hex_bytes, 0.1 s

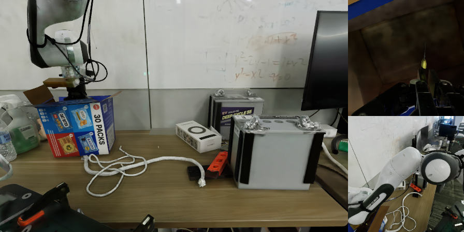R -420 268 795, 1 100 -1, -98 1 21, 12. Camera 424, -1 33 95, 100 2 0

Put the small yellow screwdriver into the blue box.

86E7D67988007A3804FFF
